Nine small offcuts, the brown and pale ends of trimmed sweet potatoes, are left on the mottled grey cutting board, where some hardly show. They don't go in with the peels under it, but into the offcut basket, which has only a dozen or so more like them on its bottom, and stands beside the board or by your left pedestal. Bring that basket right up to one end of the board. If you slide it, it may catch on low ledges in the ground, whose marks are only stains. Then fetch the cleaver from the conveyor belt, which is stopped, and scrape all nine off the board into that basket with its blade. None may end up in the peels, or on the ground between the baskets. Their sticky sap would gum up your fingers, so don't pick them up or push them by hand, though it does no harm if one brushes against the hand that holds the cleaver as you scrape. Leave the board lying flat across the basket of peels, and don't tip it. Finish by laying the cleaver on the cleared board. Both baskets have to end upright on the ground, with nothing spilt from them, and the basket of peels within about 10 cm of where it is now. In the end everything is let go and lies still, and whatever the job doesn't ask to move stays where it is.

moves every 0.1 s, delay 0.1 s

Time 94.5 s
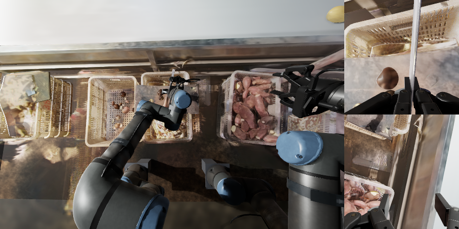C583 R592619296474581552477443579063 L489702316476588541596528496004

hold
hold
L499498501
L499498501
hold
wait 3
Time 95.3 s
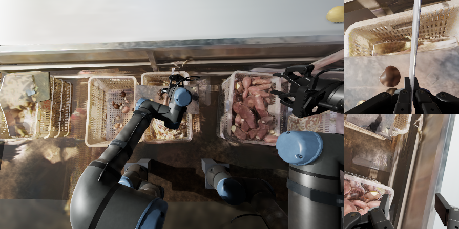C583 R592619296474581552477443579063 L488701316476588540596528496004

L500501499499499500497
L499504495494498500497
L498508489488496499497
L496509482483494498497
L495508476481492498497
L494504472480492499497
L495501472481492499497
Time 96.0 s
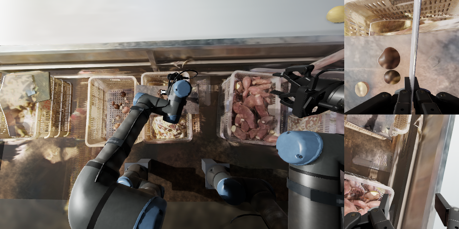C583 R592619296474581552477443579063 L487703309475595518597526498004

L496498476484493500497
L497498483489495500497
L499499492495498500497
L499502497
hold
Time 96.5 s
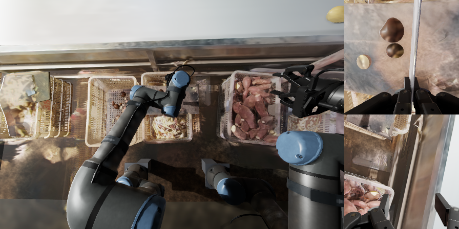C583 R592619296474581552477443579063 L485703301474597499597526501004

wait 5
L500512499499496500497
L500532496497488500497
L500541494496485500497
L500527496497490500497
L500509499499497500497
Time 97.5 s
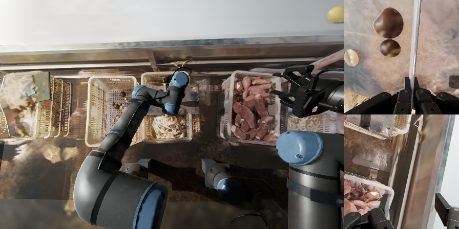C583 R592619296474581552477443579063 L485714300475596491596526513004

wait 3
L500500501
L500501501
L500502500
L500503500
L500503500
L499503499
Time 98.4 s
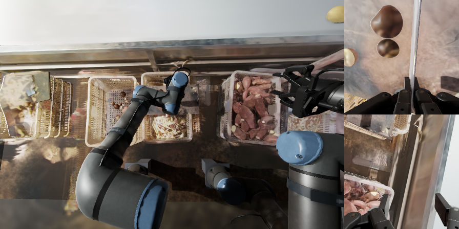C583 R592619296474581552477443579063 L485714300475596492596526513004

L499503499
L499503499
L500504499
L500504499
L500504499
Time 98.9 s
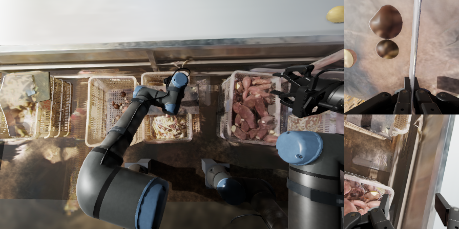C583 R592619296474581552477443579063 L485715300475596492596526513004

L500503499
L500503499
L500504499
L500504499
L500500500
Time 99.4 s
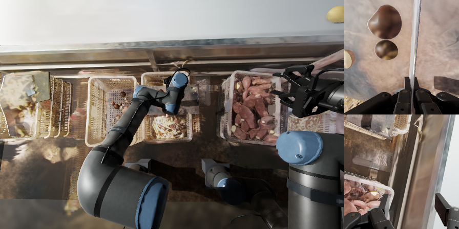C583 R592619296474581552477443579063 L485716300475597492596526513004

L500500500
hold
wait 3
L500498500
L500497500
L499497500
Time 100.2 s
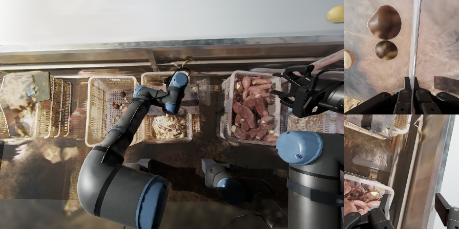C583 R592619296474581552477443579063 L485716300475596491596526513004

L498497500
L492497500
L487498499
L483499498
L483499498
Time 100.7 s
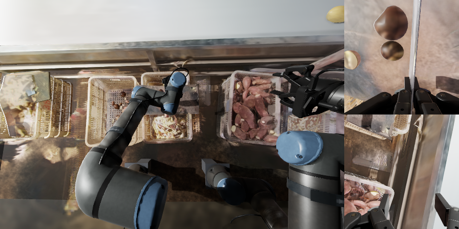C583 R592619296474581552477443579063 L482716300475596491596526513004

L486499498
L486499499
L486499499
L483499499
L483498498
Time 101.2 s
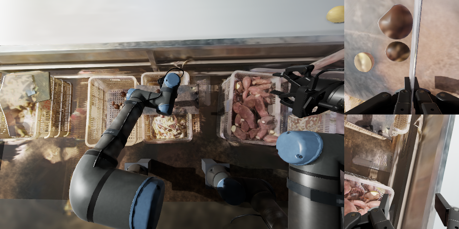C583 R592619296474581552477443579063 L476716300475596491596526513004

L483498498
L483498498
L483499498
L487499499500501500497
L487499499
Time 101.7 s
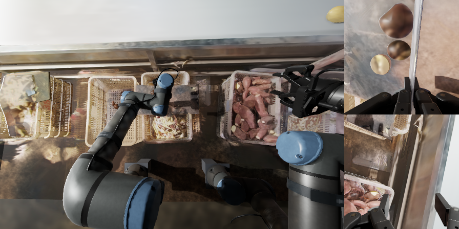C583 R592619296474581552477443579063 L468716299475596491596526513004

L486499499
L482499498
L483499498
L483499498
L484499498
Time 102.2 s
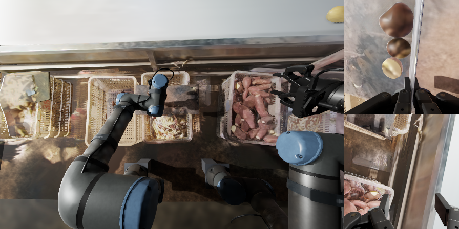C583 R592619296474581552477443579063 L461716299475596491596526512004

L483499498
L486499498
L485499499
L485499499
L483499499
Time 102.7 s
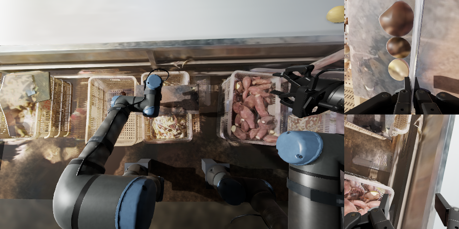C583 R592619296474581552477443579063 L455716298475596491596526512004

L483499498
L483499499500501500497
L483499499
L483499499
L485499498
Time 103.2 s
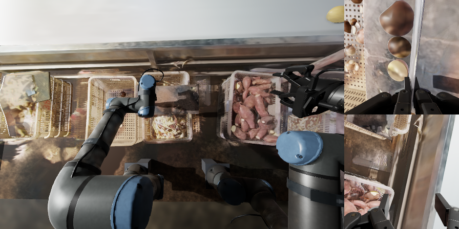C583 R592619296474581552477443579063 L447716298475596491596526511004

L485499498
L485499499
L483499499
L483499499
L483499498
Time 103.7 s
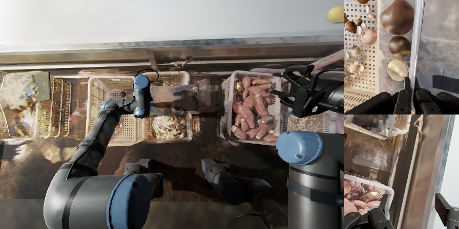C583 R592619296474581552477443579063 L440716297475596491596526511004

L483499499
L483499499
L485499499
L486499498
L485499498500501500497
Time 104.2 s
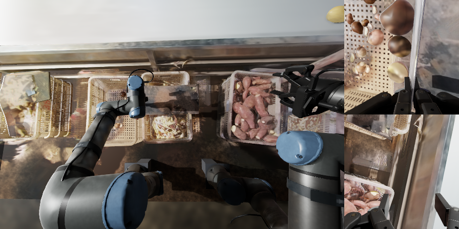C583 R592619296474581552477443579063 L432716297475596491596526511004

L483499498
L483499499
L483499499
L483499499
L483499498
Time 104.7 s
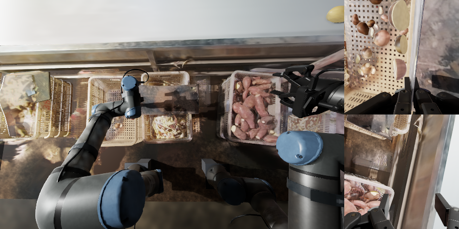C583 R592619296474581552477443579063 L426716297475596491596526510004

L487499499
L492479499
L496460499
L497444500
L496444500
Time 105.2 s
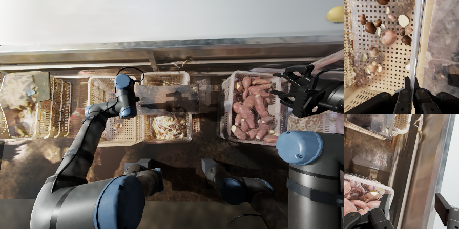C583 R592619296474581552477443579063 L421707296475596491596526510004

L498464501
L499483500
hold
hold
hold
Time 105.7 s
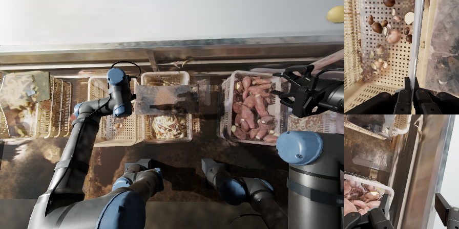C583 R592619296474581552477443579063 L420696296475596491596526510004

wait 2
L501500501
L504501502500498499497
L509502504500494497497
L515502506499490495497
L519503508498487494497
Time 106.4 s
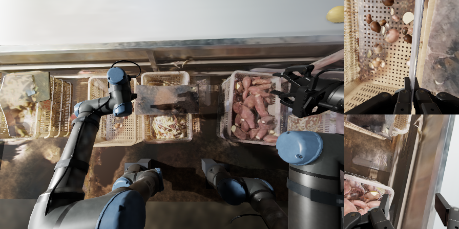C583 R592619296474581552477443579063 L423696297478597490596523516004

L524503510496484494497
L528503510495481493497
L533501510494479493497
L535500510493476493497
L539499510491474494497
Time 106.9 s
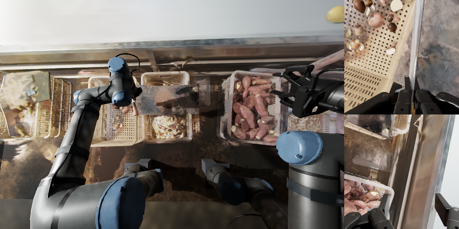C583 R592619296474581552477443579063 L434697301491597479590516539004

L540497509489472494497
L543495508487471495497
L544492507485470497497
L545491507483470498497
L545489506482470500497
